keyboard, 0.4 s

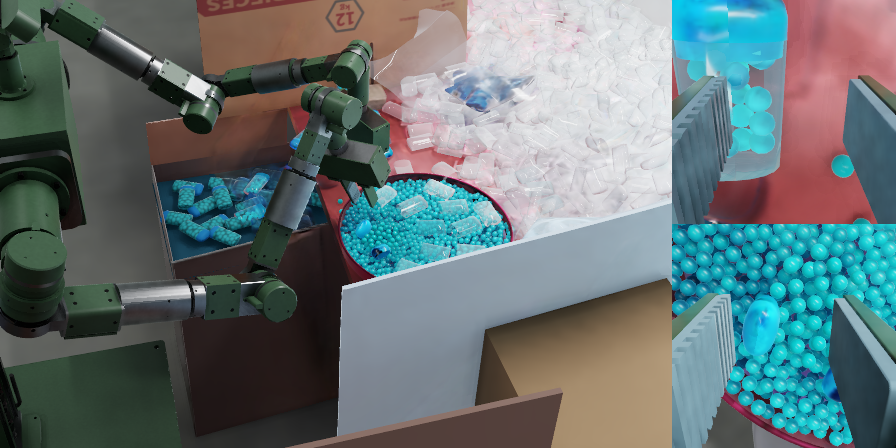R 52 1322 1542, 31 93 18, 84 -18 -52, 33. L 45 1425 1762, 1 100 0, 60 0 -80, 39. Camera 1461, 0 67 74, 100 0 0

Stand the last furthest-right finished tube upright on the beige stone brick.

R> x1 L> a6 r11 w17 z9
